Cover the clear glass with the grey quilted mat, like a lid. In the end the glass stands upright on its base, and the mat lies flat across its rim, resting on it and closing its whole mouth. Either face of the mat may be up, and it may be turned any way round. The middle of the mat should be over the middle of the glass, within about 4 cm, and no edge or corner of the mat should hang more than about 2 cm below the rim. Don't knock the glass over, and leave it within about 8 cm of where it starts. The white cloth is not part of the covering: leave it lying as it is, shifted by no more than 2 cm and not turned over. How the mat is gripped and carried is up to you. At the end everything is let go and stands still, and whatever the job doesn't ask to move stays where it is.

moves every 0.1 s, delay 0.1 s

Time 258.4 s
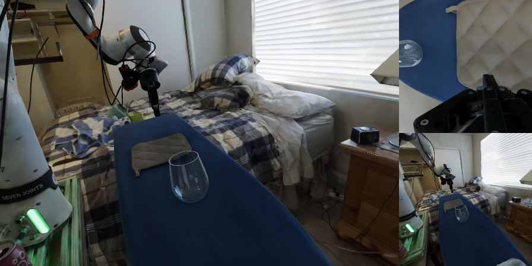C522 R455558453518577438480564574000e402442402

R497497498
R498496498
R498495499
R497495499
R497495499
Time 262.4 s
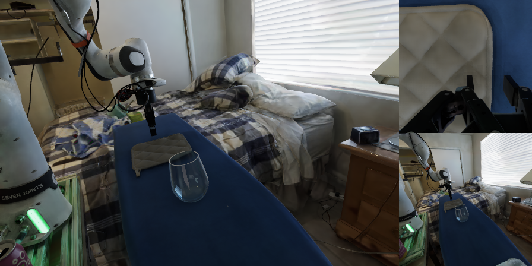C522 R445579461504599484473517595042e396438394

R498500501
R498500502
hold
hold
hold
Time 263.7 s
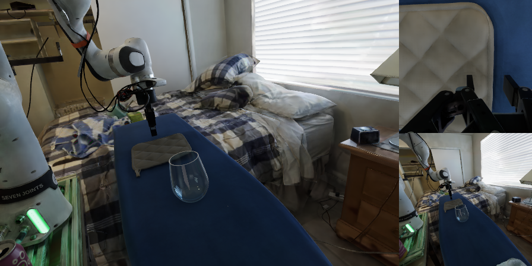C522 R446579461505599485473516595042e396438393

R509512504
R510511504
R510512504
R510513505
R510512505
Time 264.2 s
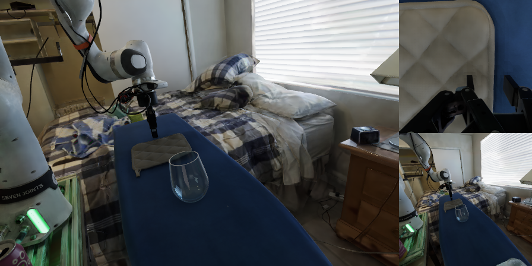C522 R446581461504599485473515595042e398439394

R509512504
R509512504
R509512504
R508512504
R508512504
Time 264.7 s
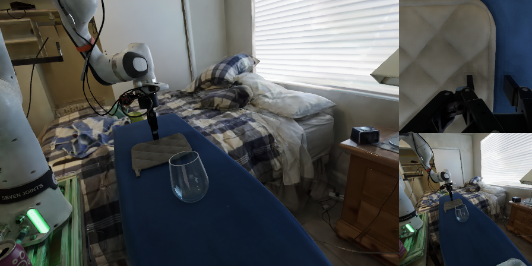C522 R447583461504599485472515595042e400439395

R508513504
R508513504
R508513504
R508513504
R508513504
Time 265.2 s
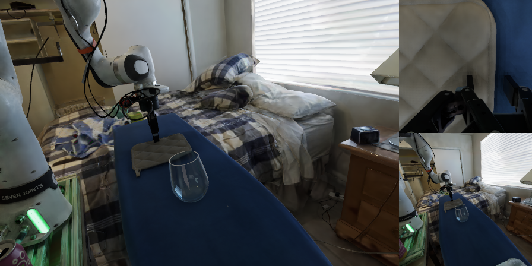C522 R447586461504599485471515595042e401440396

R508513504
R507514504
R500500500500500500500
hold
hold
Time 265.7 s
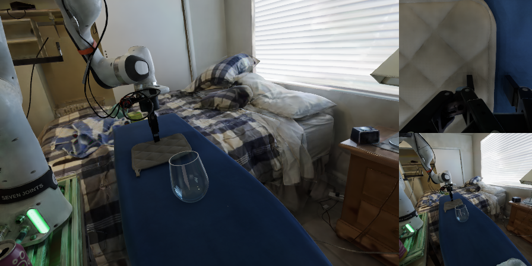C522 R447586461504599486472515595042e402440397

hold
R500502500500500500460
R500504500500500500460
R500506500500500500460
R500508499500500500469
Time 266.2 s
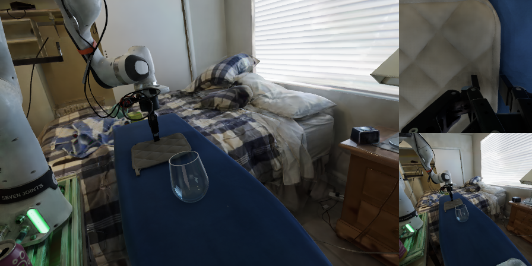C522 R447586462505599486472515595026e402440397

R499509498499500500478
R499509496498500501487
R498509495498500501494
R499509496498500501494
R499509496498500501494
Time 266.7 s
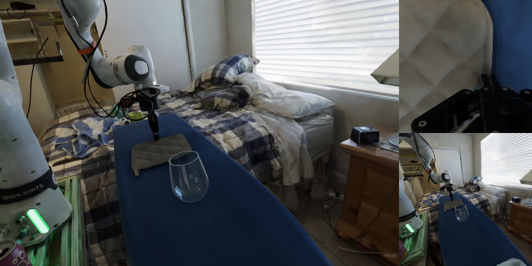C522 R447586462505599487472514595006e402440397

R500508497
R500507497
R500506498
R500506498
R501501497492500498494
R501496496484500496494
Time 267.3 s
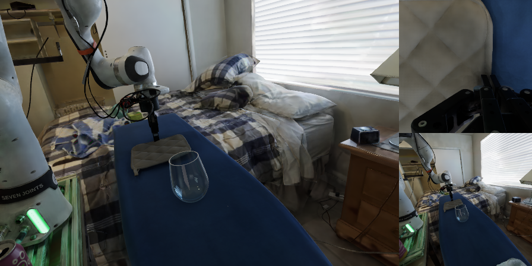C522 R447586462505599486471515595006e402440397

R501492496478500494494
R502489499475501493494
R504487503475501492494
R506486505475501492494
R508486507475501491494
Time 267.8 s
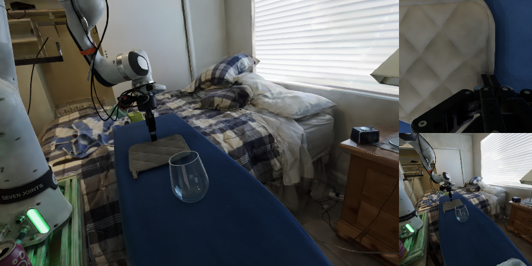C522 R446584458511592461472540587006e404443403

R508486507474501491494
R508487508474501490494
R508489509474501490494
R508492510482502492494
R508494510489502494494
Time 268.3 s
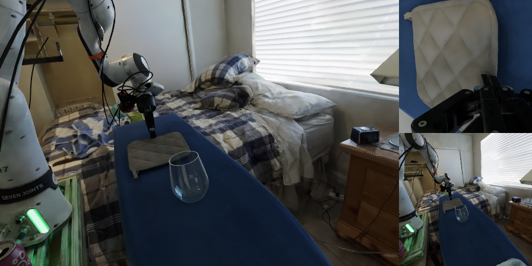C522 R446581457519574436476567570006e409450414

R509493509495502496494
R509490507497501496494
R508488506498501496494
R506488506498500497494
R504491506
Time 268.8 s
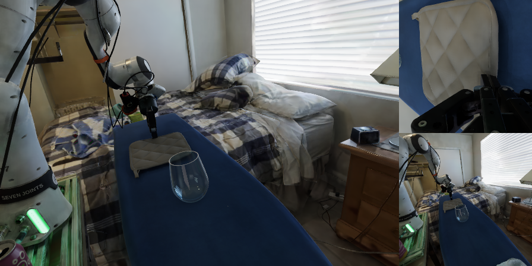C522 R447581458520570431478572566006e411454419

R502495504
R501499502
R500501500
R500502499
hold
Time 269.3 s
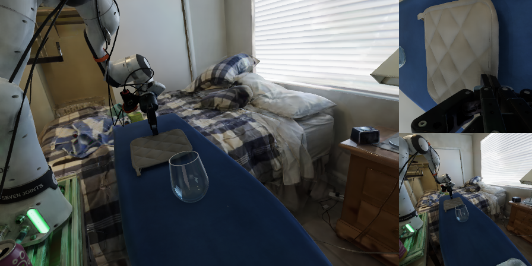C522 R448579460521569430479573565006e410454419

hold
hold
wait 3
R500487499499500499494
R501475497497500498494
R503457492495500498494
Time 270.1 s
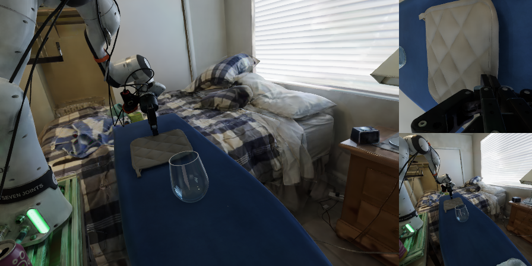C522 R448578459521568429480574565006e410454419

R504444487494500498494
R507438478494499498494
R509437470494499499494
R513444460496499500494
R516452450
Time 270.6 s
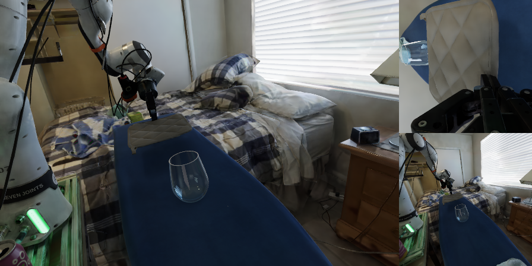C522 R451560454523561424485580559006e406449415

R516468450
R512480455
R507490464501497502494
R504497473502497502494
R504500479502497502494
